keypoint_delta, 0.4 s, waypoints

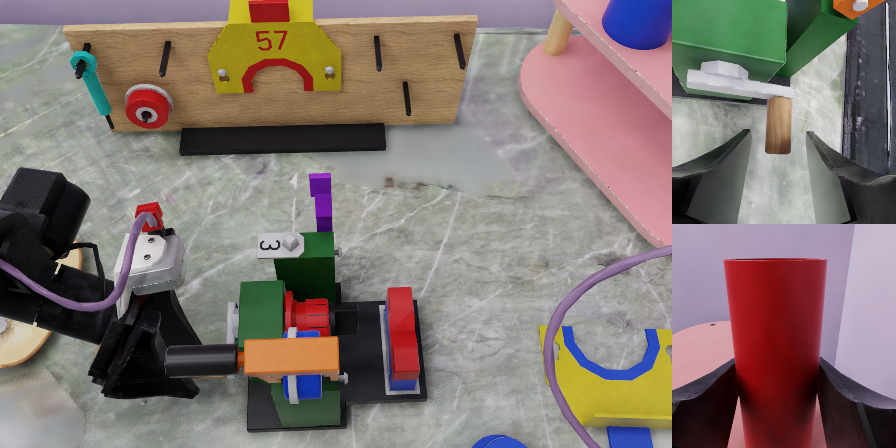R 456 282 439, 1 -45 89, 100 -1 -1, 57. L -147 605 201, 87 48 -13, 5 -35 -93, 46. Camera 706, -1 86 51, 100 1 0

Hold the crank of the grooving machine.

R500500500512500500488500500 L506501500500501504502496496
